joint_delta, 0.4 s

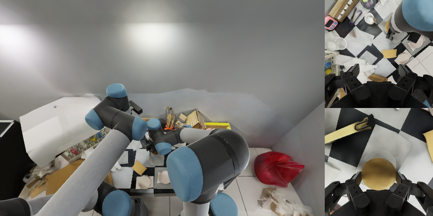R joints -155 -76 125 -140 -90 182, 360 85 44, 0 0 -100, -40 92 0, 74. L joints -205 -116 117 -90 -91 18, 327 219 301, -3 0 -100, -68 -73 3, 85. Camera -102 21 962, 68 2 -74, 2 -100 -1

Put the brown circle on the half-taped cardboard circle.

R315518466518500747490
